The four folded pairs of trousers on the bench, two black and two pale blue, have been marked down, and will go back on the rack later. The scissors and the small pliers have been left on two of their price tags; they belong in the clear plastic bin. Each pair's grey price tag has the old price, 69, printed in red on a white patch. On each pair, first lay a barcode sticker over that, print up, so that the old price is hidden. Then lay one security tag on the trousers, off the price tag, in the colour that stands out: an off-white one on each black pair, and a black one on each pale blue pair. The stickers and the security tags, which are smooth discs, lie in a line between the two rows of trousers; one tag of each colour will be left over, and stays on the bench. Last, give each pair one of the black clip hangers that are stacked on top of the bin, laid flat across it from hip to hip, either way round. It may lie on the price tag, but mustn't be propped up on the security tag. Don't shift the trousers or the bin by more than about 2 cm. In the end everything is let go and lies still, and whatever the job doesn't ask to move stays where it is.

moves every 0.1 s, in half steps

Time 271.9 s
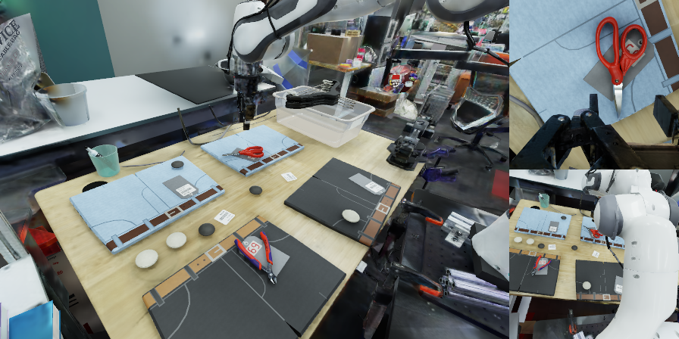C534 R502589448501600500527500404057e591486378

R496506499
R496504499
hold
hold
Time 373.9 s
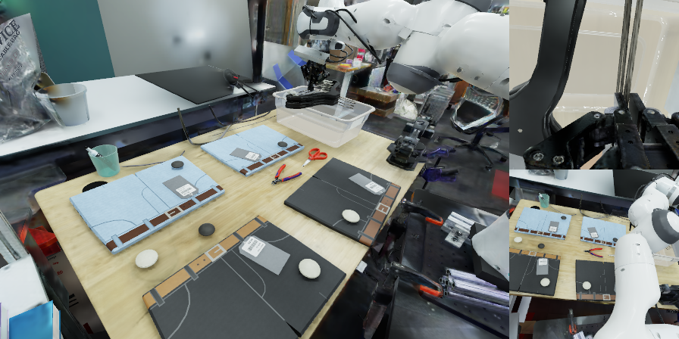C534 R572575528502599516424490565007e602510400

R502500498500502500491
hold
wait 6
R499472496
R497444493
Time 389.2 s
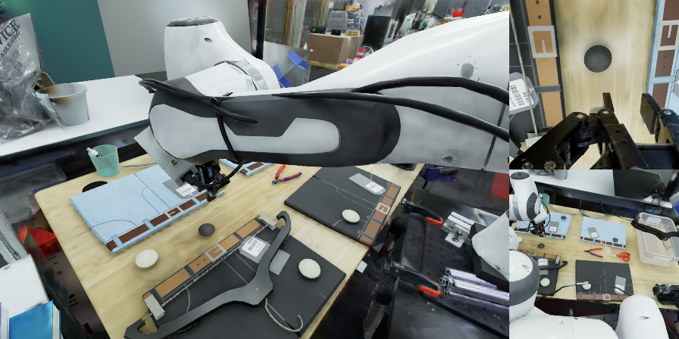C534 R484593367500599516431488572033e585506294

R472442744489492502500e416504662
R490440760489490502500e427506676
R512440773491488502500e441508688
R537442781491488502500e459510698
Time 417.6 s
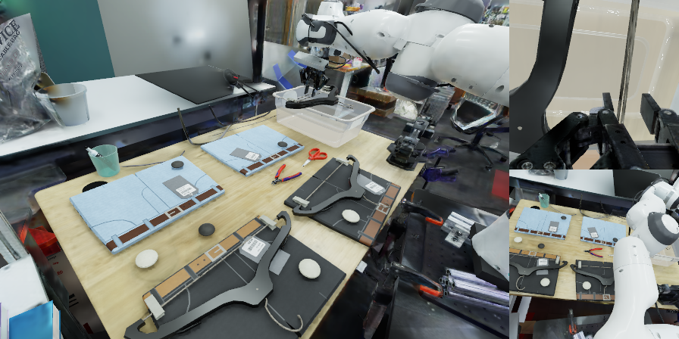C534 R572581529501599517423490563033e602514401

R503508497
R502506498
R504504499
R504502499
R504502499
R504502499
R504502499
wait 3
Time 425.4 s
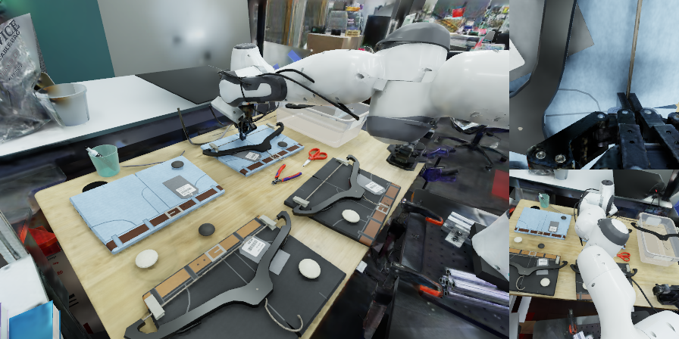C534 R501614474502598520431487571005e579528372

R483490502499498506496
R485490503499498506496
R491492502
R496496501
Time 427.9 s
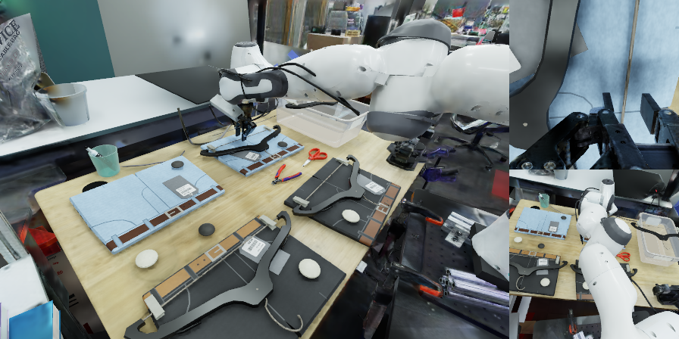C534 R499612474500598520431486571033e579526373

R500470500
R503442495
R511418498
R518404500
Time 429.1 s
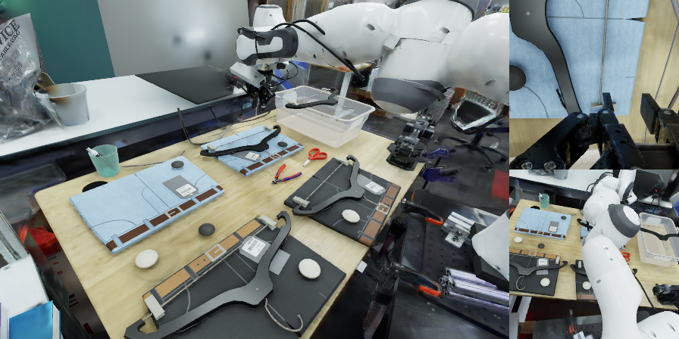C534 R516587490499598521429484569033e580512374

R561448549492496498500
R561448549493496496500
R561450549493496496500
R561452549495496497500
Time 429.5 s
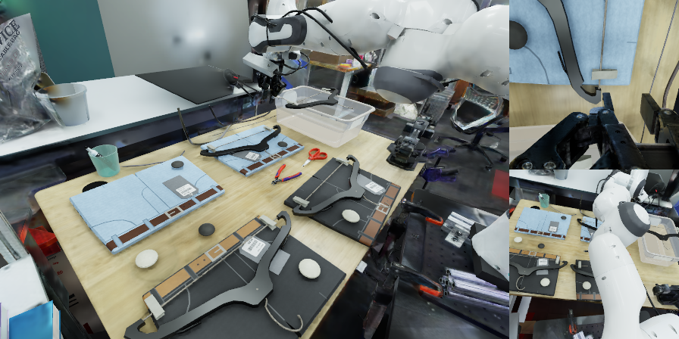C534 R525580499499598520428485568033e584509379

R563454549495496497500
R565454548495496497500
R568456546495496497500
R570456544495496497500
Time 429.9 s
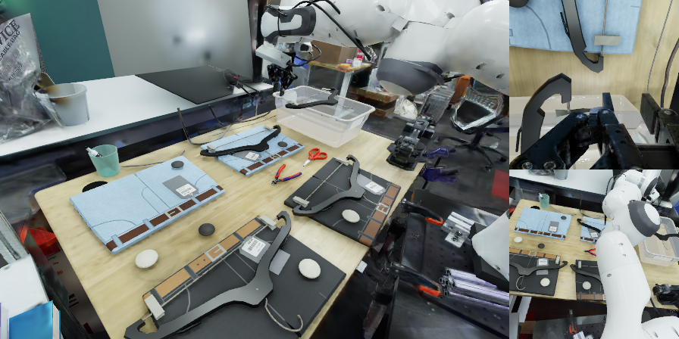C534 R536575507499598520427486567033e588507385

R572458543495496497500
R573458541495494497500
R573460541495494497500
R575462540495496497500
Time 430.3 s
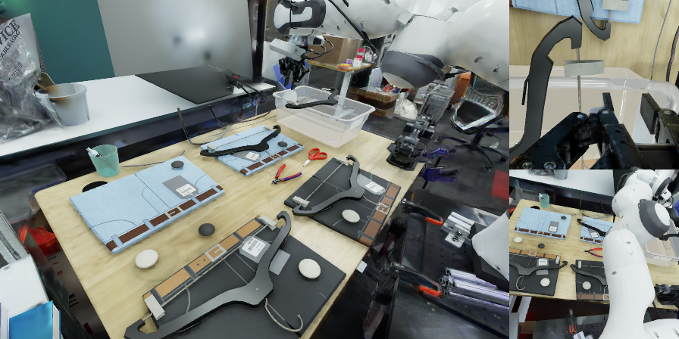C534 R546570514499598520426486566033e591505389

R578464538495496497500
R578466538495496497500
R552474524495496497500
R547476521495496497500
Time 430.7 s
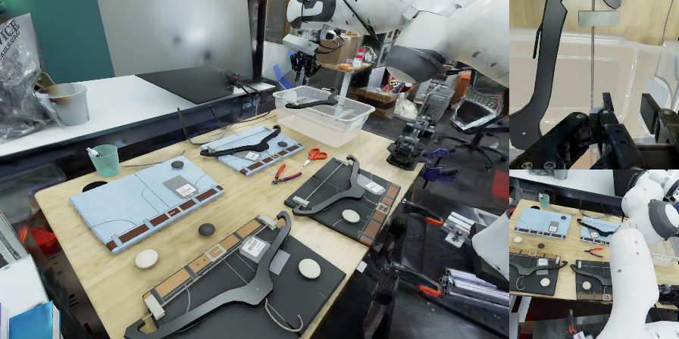C534 R559566521499598519426487565033e596503393

R541476517495496497500
R542478516495496495500
R532480511495498497500
R528482511495498497500
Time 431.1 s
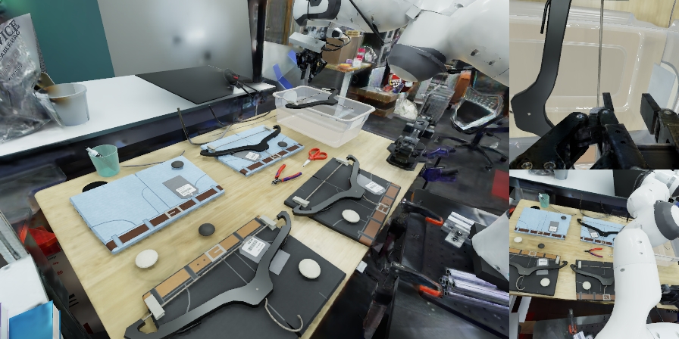C534 R565564524500598519425487565033e599503396

R525482508495498497500
R523484507495496497500
R521484507497498497500
R520486504
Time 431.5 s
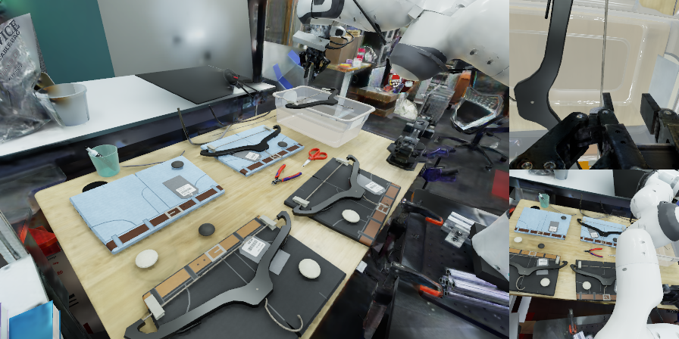C534 R568563526500598519425488564033e601502398

R520486504
R518486504495498497500
R520486504495498497500
R514486501
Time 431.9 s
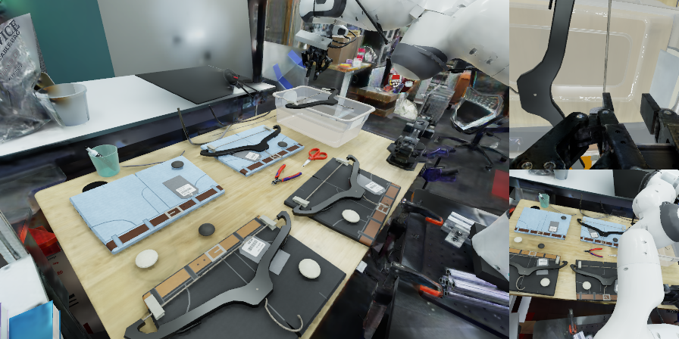C534 R571562528500598518424488564033e602502399

R508490500
R503492497
R501494496
R501494494
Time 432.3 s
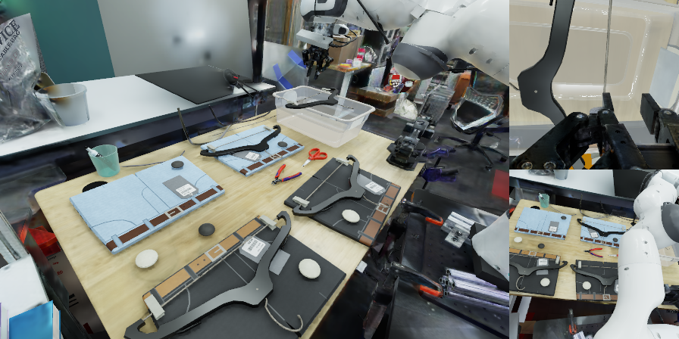C534 R571562528500598518424489564033e603502399

R503494495
R502496498
hold
hold
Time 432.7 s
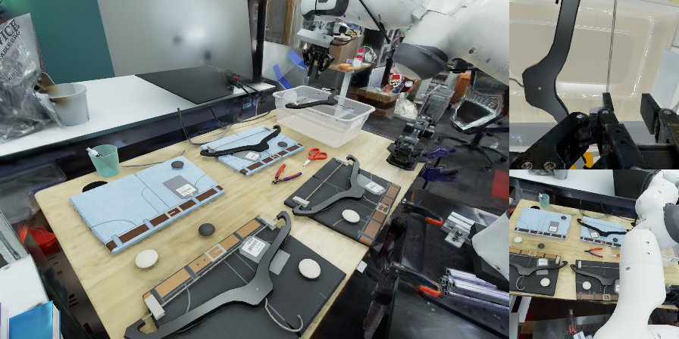C534 R572561527502599517423490563033e604502400

hold
R497500497
R495500497
R497500497
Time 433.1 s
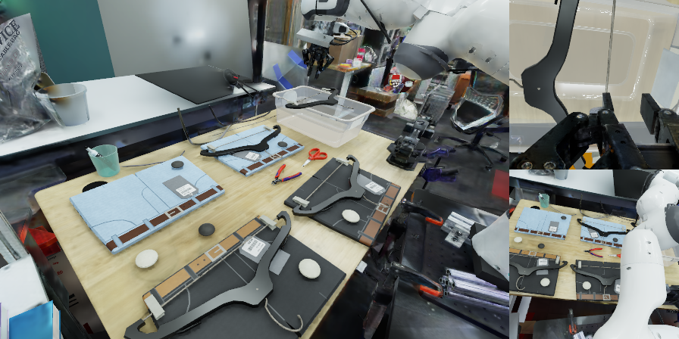C534 R571561528501599516423490564033e605503401

hold
hold
hold
R501524496
R503546497500502500500
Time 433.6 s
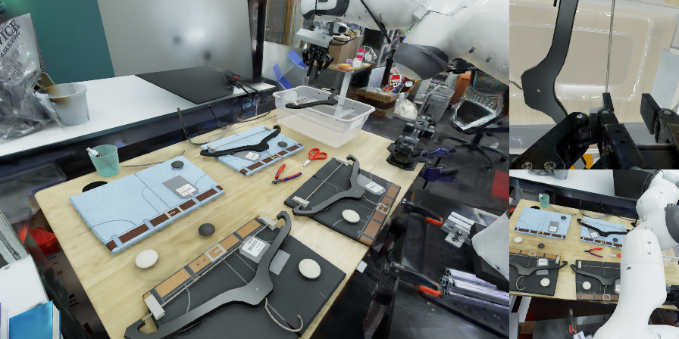C534 R571561527501599516424490564033e605503401

R503568497500504500500
R504582501502504498500
R505566507505504497500
R504564511507504497500
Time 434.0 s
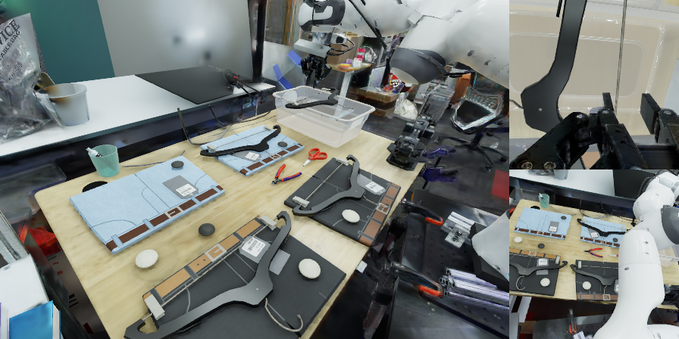C534 R571570525502599513425492566033e603505400

R503556513506504499500
R503554515506502499500
R503542515506502501500
R502538517506502501500
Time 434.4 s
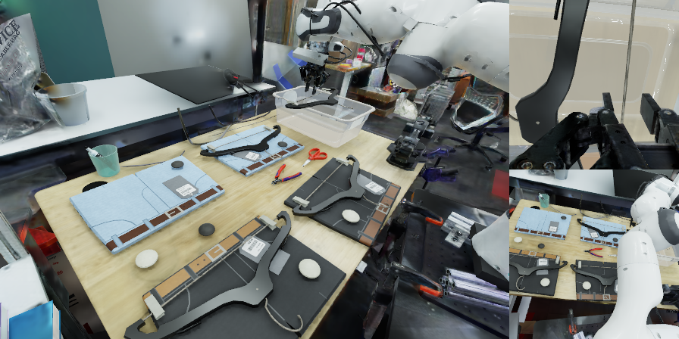C534 R572577525503599513425493566033e602508400

R502532517506502501500
R502530519505500503500
R499530520507500504500
R499530520507500504500
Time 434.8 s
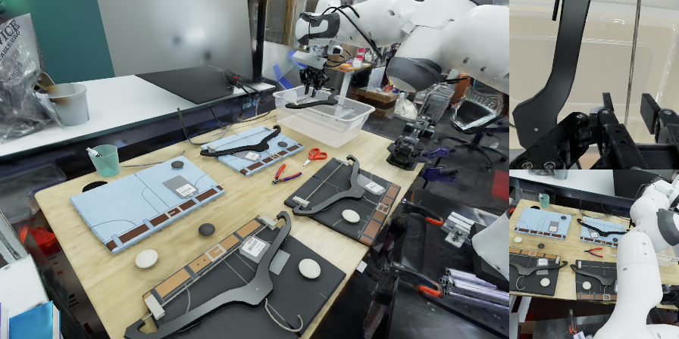C534 R572581525504599513426494567033e602509400

R499532520507500504500
R499532520505500503500
R499526520505500503500
R499520520505500503500
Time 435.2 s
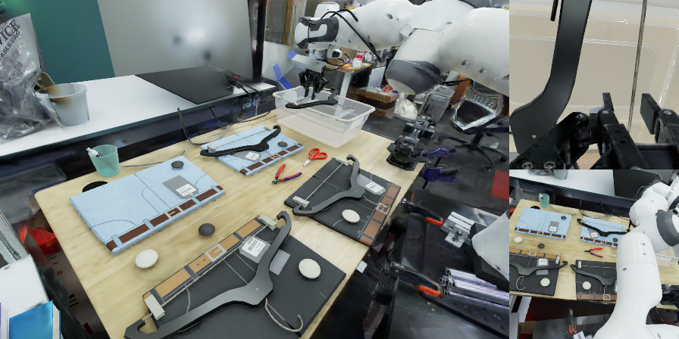C534 R573583526504599513426494567033e602510400

R498514520507500506500
R496510520507500506500
R496510520507500506500
R496510518505500503500
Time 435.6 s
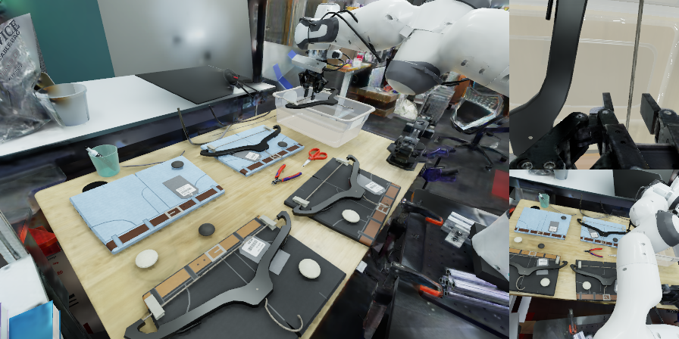C534 R572584526503599514426493567033e602511400

R501510515
R502508511
R502504509
R501498506
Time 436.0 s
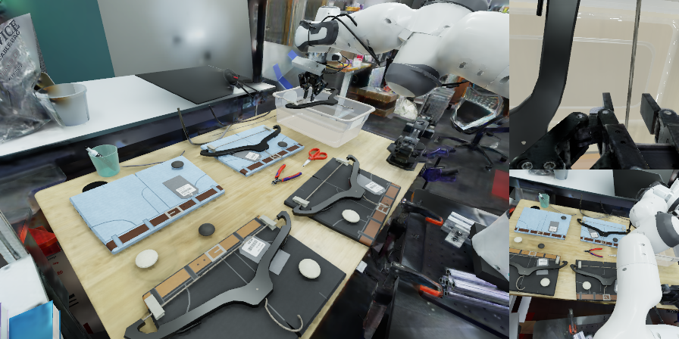C534 R572585528502599516426491567033e602512401

R501496504
R500496502
hold
hold
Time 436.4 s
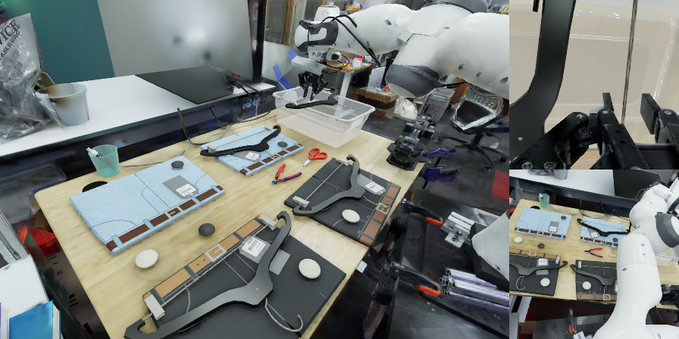C534 R572585529502599517426491566033e603513401

R503500497
R503500497
R503500497
R501500496
R501500496
R501500496
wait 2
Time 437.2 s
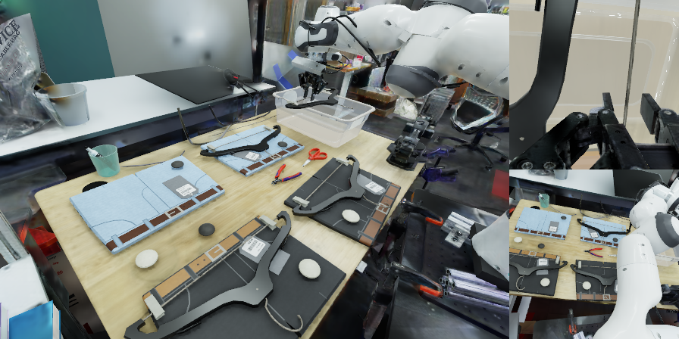C534 R572585528503599516426491567033e603513401

hold
R498498498500500502468
R498498498500500502468
R500498498500500500470
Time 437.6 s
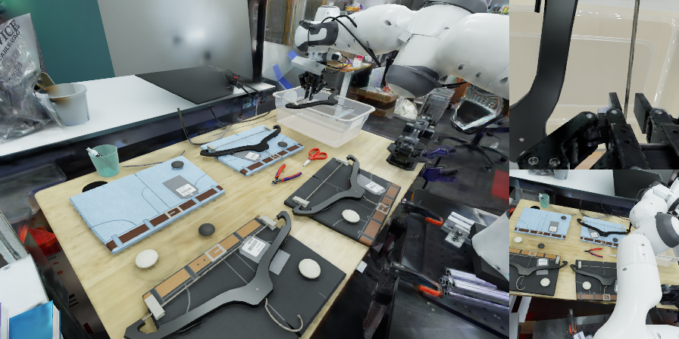C534 R572585528502599516426491567015e603513401

R500498498500500500480
R500498498500500500490
R500498498500500500495
R500498498500500500495
R500498498500500500495
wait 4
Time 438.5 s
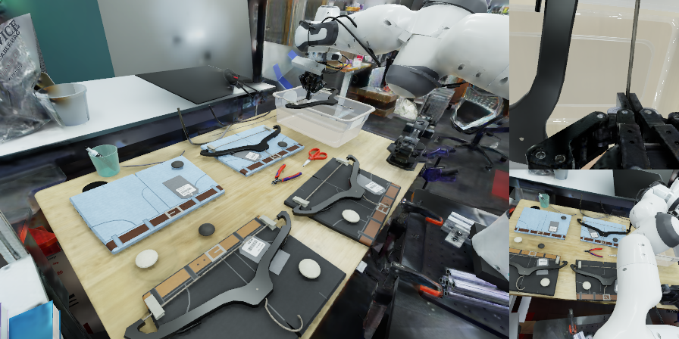C534 R572585528503599516426491567005e603513401

R499472496
R497444495
R481436475500488500496
R467438454500478500496
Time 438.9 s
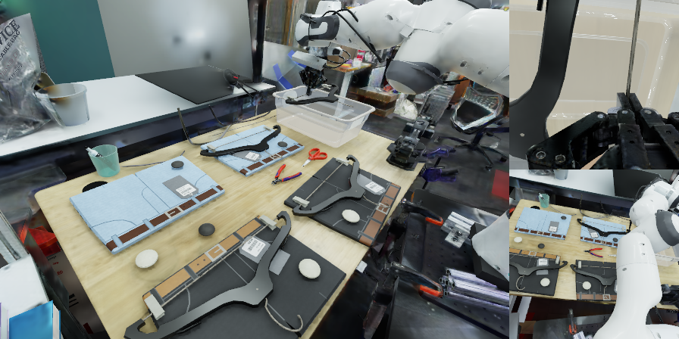C534 R571580528502599517425490566005e602510400

R456462433498466500496
R449486419498458500496
R449504417500454498496
R453510420502452498496
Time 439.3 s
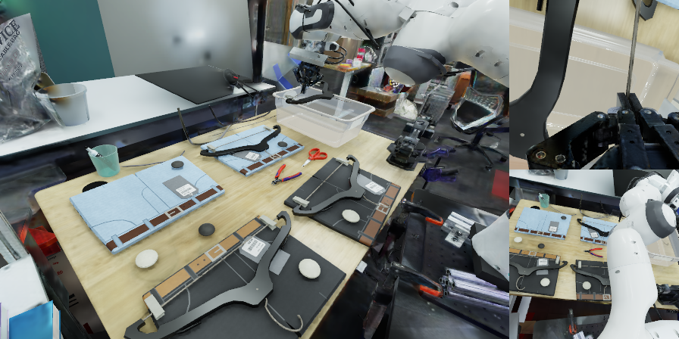C534 R562576516499599515412492547005e593503389

R452512422502452500496
R452510423503452503496
R449506425503452505496
R447506426503452505496
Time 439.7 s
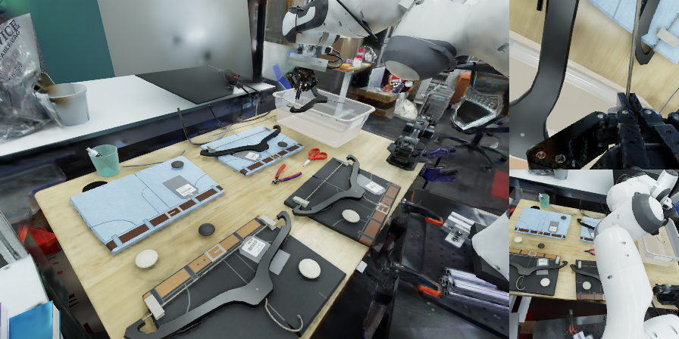C534 R554578504497599514403493524005e586498378

R443506426503450505496
R441504425503450507496
R439504427503450507496
R439504427503452507496
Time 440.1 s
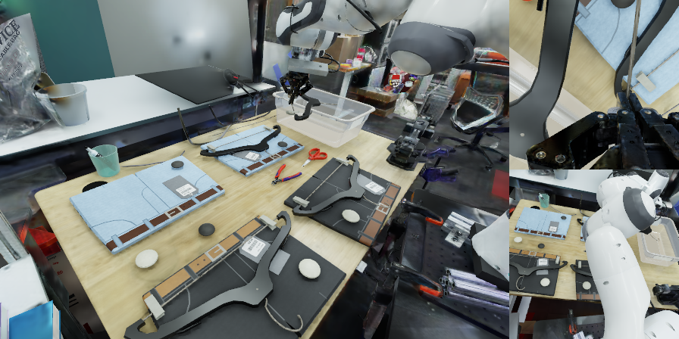C534 R545580491493599512400493499005e583494369

R438502429503452507496
R438502431503450507496
R440502431503450507496
R439500433505450505496e498472456
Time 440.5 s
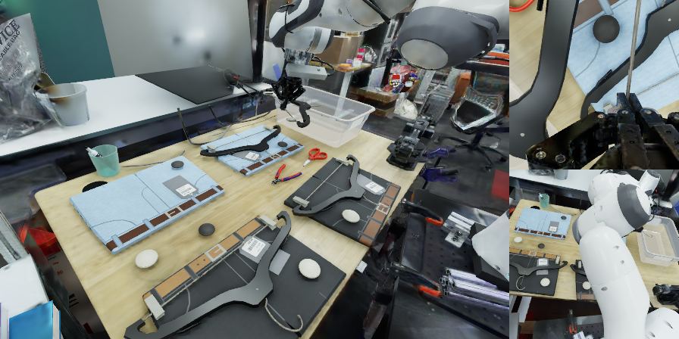C534 R538582481490599509403493477005e581491363

R439500433505452505496e497474458
R437500433505452505496
R437502433505452505496
R437502434505452507496
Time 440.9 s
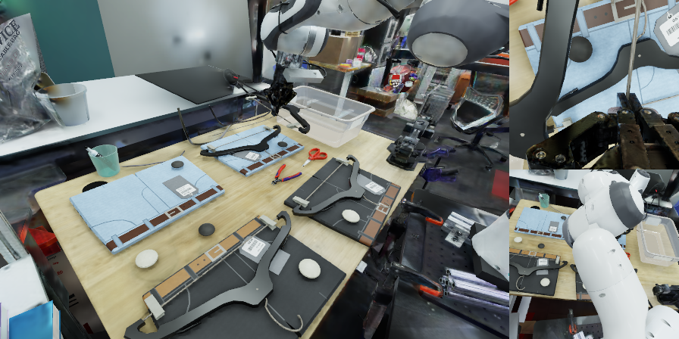C534 R528584467488599506413493451005e580489356

R436500436505450507496
R436500436505450507496
R437498434505450507496
R439498435505452505496
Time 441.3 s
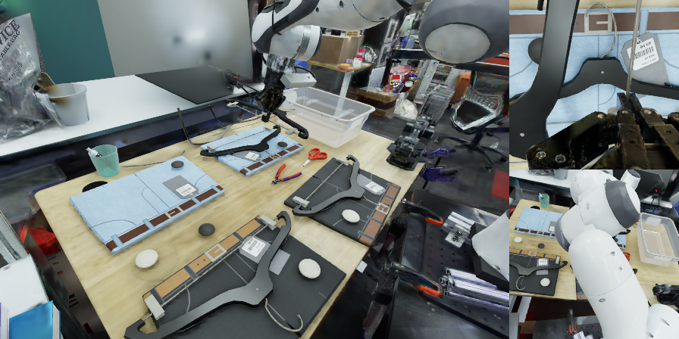C534 R519586455486599502428491431005e580487351

R438498437505452505496
R438498437505452503496
R440498439505450503496
R440498439505450503496
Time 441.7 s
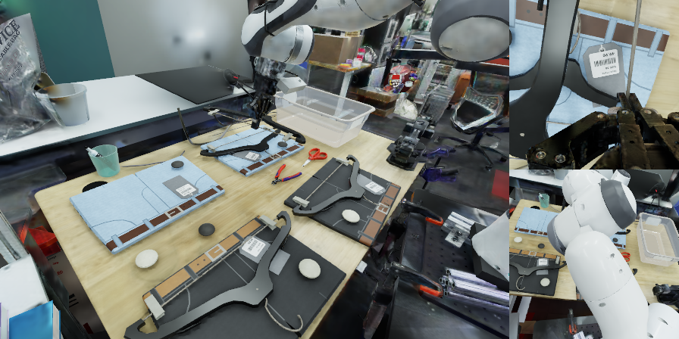C534 R511587444484599498445489417005e580486347

R439498441506450501496
R437496443506450501496
R435496442508450502496
R435496442506450501496
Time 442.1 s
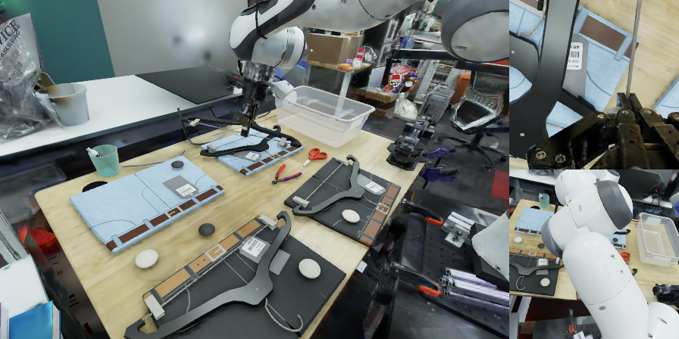C534 R502589430485599493470489405005e579486344

R435496442506450501496
R435496442506450501496
R435496442504450501496
R435498442504448501496
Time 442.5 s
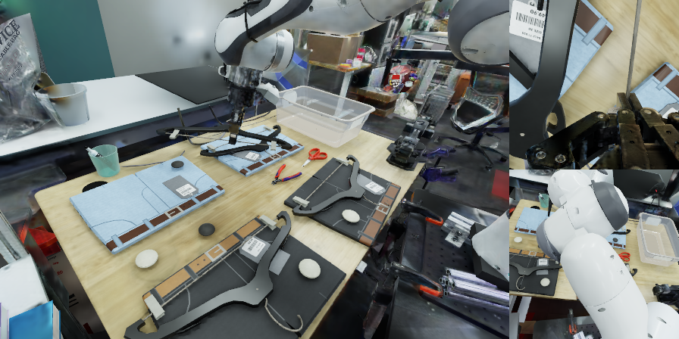C534 R493591418486598490495489401005e579487341

R435498442504448501496
R435500444506448501496
R438504449506452499496
R444506459506458499496
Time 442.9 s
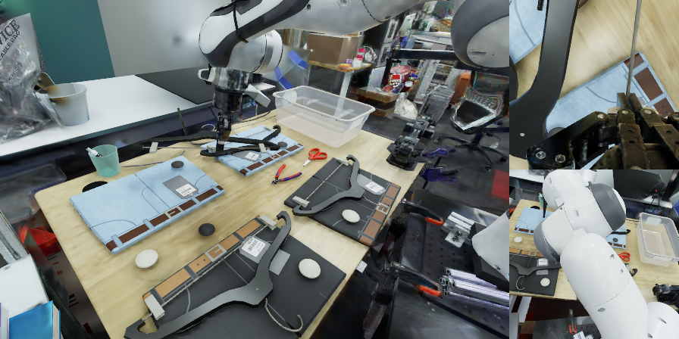C534 R485591406487598486520489403005e578488340

R451508471507464497496
R465508490507474497496
R470508497507478497496
R471506502506482499496
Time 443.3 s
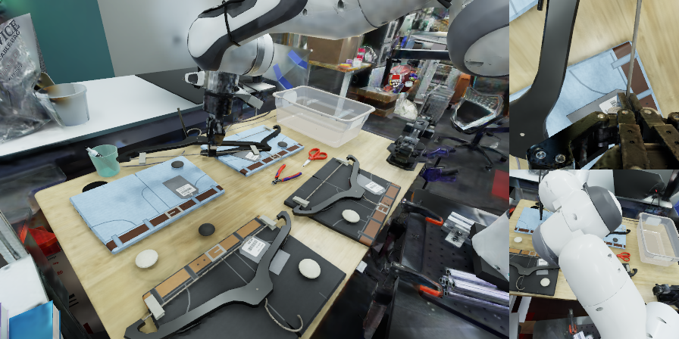C534 R481591401489598485532489406005e577490340

R471506502506482499496
R473504502506484499496
R474504504506486499496
R474504504506486499496
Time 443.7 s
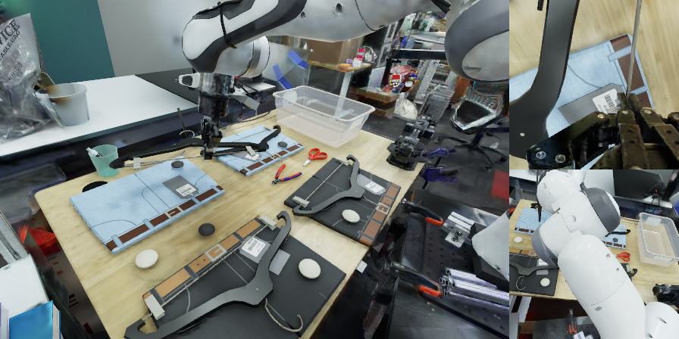C534 R479592398490598485538490408005e577491340

R476504505504486499496
R476504505504486499496
R479504510504490499496
R482504516504494499496
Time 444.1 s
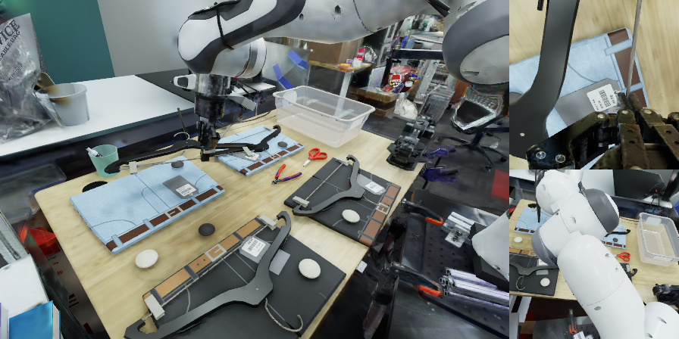C534 R477592396491598484542489410005e576492340

R485504519504496499496
R485502521506496499496
R487502520506496499496
R487502520504496499496
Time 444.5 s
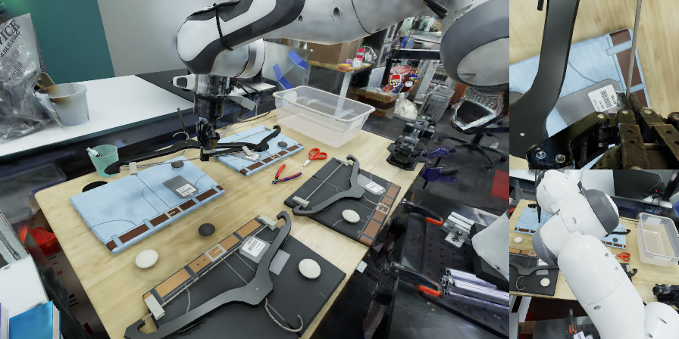C534 R477592396491598485543490410005e576492340

R486502515
R489502512
R493502505
hold
